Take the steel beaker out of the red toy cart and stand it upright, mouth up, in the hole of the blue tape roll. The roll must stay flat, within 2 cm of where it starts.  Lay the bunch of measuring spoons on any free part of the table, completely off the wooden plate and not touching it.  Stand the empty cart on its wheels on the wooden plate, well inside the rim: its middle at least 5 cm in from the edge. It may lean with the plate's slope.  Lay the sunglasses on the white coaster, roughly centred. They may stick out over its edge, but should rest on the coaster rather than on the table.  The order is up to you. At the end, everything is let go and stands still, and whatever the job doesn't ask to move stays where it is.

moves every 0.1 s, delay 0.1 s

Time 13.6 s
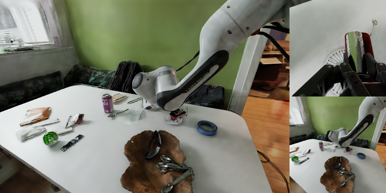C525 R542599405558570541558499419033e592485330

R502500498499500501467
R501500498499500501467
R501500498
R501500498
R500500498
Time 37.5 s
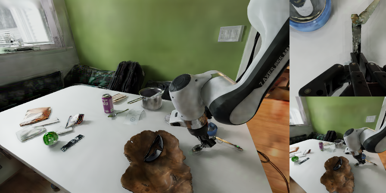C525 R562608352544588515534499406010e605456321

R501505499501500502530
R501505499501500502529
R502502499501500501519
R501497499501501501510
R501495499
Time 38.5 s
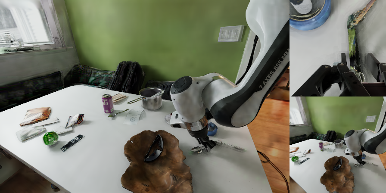C525 R562610352543589515534500406040e605457321

R501498499
hold
R500487499
R499474499
R493458519498497504500
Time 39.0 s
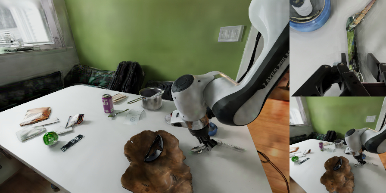C525 R562608352542589516534500406040e607455321

R489446538495495507500
R485446558491491512500
R483452571488489515500
R478463578486487519500
R473473580486486521500
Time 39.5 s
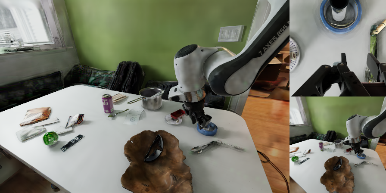C525 R557591368529595515543501410040e616448321

R468484580486486521534
R465491580486486520534
R465506566488488517531
R467520553490490514522
R473525532492494509512
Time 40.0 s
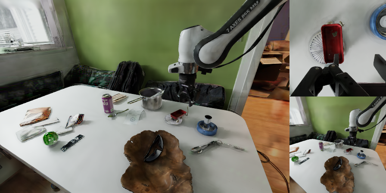C525 R550581397506600505556501417066e624449331

R477523516493496506500
R481516507495498505500
R484510503496498504500
R488506503496499503500
R491505504496499503500
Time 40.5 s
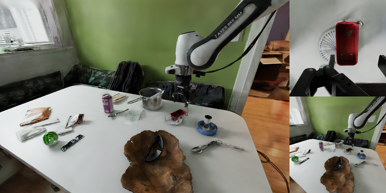C525 R546586402501600502559501419074e623455338

R494506505497499502500
R497506503
R499505501
R500502499
R500499498
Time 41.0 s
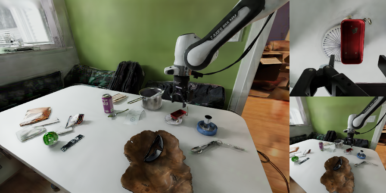C525 R544588403498600499560501420074e622457340

R501497498
R502497498
R503498498
R503498499
R503498499
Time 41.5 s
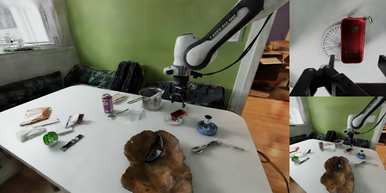C525 R543588403499600499560500420074e622458340

R502498499
R502498499
R502498499
R502498499
R502498499
R502499499
R502500499
R502500499
R502501499
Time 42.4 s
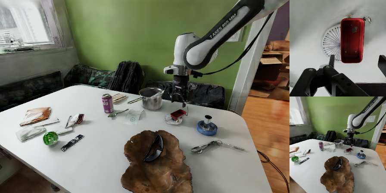C525 R543587403499600499560500420074e622457340

hold
hold
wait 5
R499512501500499501500
R499524501500498501500
R498536501500497501500
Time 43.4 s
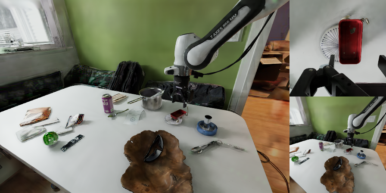C525 R545588402500600499560499420074e622458340

R496544502500497502500
R494544504501497502500
R493540505501497501500
R493532507502497501500
R492525508502497501500
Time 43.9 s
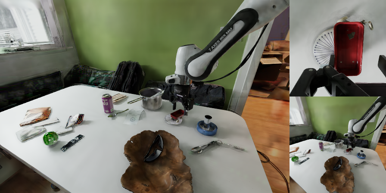C525 R546599401499600497560498420074e620462343

R491517509502497501500
R492512510502497501500
R492511509502497500500
R493511508502497500500
R493511508502497500500
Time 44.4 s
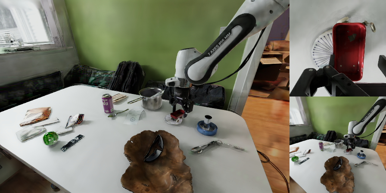C525 R546602401499600497560499420074e619464344

R493511508
R493510507501498501460
R495510504500499501460
R499509500499500500460
R501508497499500499460
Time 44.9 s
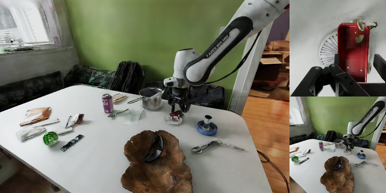C525 R543603403498600500562501421056e618466345

R501504498499500499460
R500498500500500500460
R501499498499500499469
R503501495499500499478
R503502495499500499483
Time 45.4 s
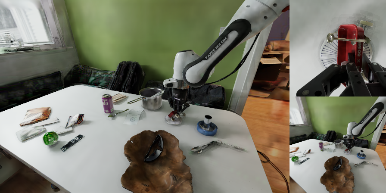C525 R543604404497600500562501422017e618467346

R503502495499500499483
R503501495499500499483
R503501495
R503501495
R503501495
R503501495
R503501495
R503501495
R503501495
R503501495
R503501495
R503501495
R503501495
R503501495
R503492495500498501490
R503483495501497502490
R502477496506490510490
R500471498511484517490
R501469500514480523490
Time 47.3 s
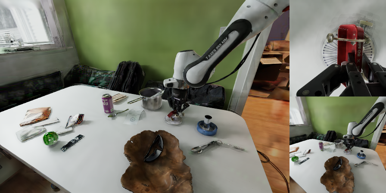C525 R541604404493600502566507425017e619466346

R505469502516478524490
R505473504517478525490
R503478506518477525490
R499486506518477525490
R495494507517477526490
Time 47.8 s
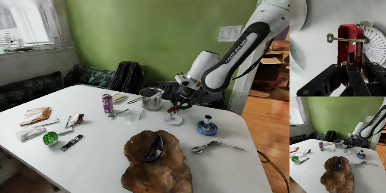C525 R539598407460591514577541451017e633466352

R493502506516478527490
R492507507516478528490
R493509507512485522490
R492508510508493516490
R491504512505498510490
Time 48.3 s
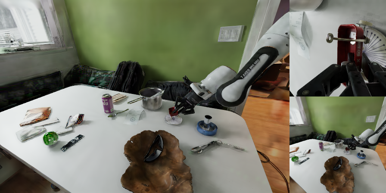C525 R540604407434574513571567480017e652484366

R488499509503500505490
R491498506
R496498505
R498498504
R500498504
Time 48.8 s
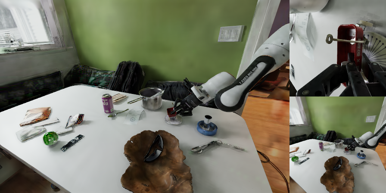C525 R537605408429569514566573483017e656493369

R501498504
R501498504
R501498504
R501498504
R501498503
R501498503
R501498501
R501498501
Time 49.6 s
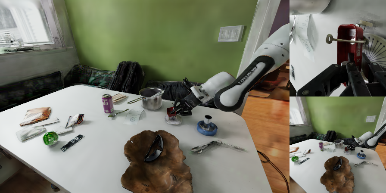C525 R537605409429569515567573483017e655493369

R501498500
R501498500
R501498499
R501498499
R501498499
R501499499
hold
R501499499
R501499498
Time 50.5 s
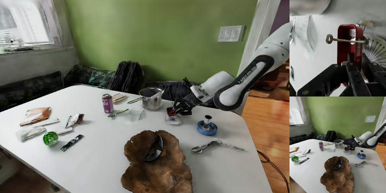C525 R537605410429569515567572483017e655492369

R501499498
R501499498
hold
hold
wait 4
R500499501500500501531
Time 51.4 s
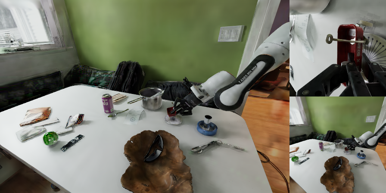C525 R537605409430569515567572483017e655492369

R500499501500500501531
R500499501500500501530
R499499500500500501521
R499499500500500501512
hold
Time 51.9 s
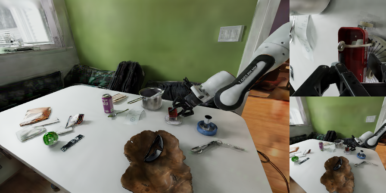C525 R538605409430569515567572483046e655492369

hold
hold
hold
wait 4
R506494498
R513488497
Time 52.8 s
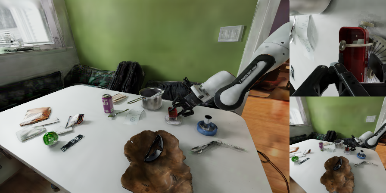C525 R537604409429569515567572483048e656491368

R521481495499498493500
R527477494498496484500
R527475494496494473500
R525472494495493466500
R520468495494494462500
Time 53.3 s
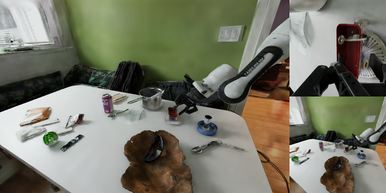C525 R543600408437577510575564484048e658483366

R517467497494494461500
R511467499495495463500
R505467502496496466500
R501475503498498476478
R499484504499500486478
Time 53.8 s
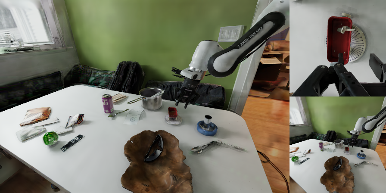C525 R548590406474597500596525490046e649465356

R501493504499501493482
R505499505499502496491
R505500505499502497500
R502499504499502498500
R498497502
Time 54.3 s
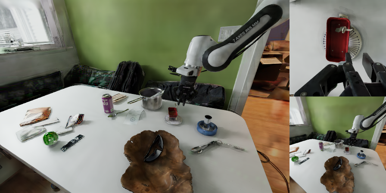C525 R548588407482598500598518490026e645462354

R497496500
R498497499
R500498500
R502499500
R503500501
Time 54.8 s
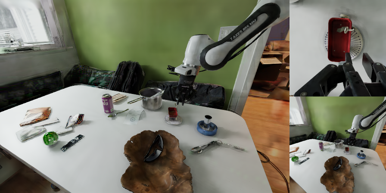C525 R547587407483599500598517489026e643462353

R502501500
hold
hold
hold
hold
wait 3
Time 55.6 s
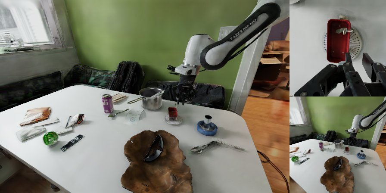C525 R548587407484599500598516489026e643462353

R495510499500501500500
R489519500500502500500
R487530501
R484537502500503501500
R483537505501503502500
R484534508502503502500
